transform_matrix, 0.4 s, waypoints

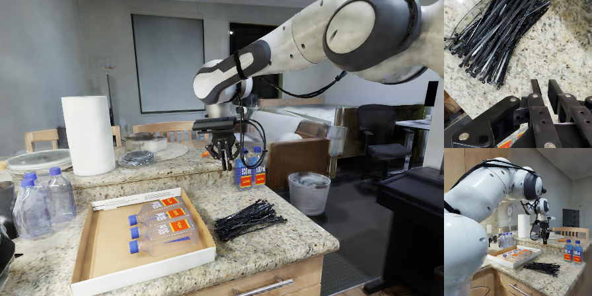R 720 63 163, -10 -8 -99, 70 70 -12, 15. Camera 10 431 438, 87 -43 -25, -44 -90 -1
matrix: -0.706 0.701 -0.098 0.720 0.708 0.702 -0.078 0.063 0.014 -0.125 -0.992 0.163; gripper: 0.015

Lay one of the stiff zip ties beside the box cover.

matrix: -0.399 0.917 0.000 0.739 0.917 0.399 0.001 0.007 0.001 0.000 -1.000 0.167; gripper: 0.016
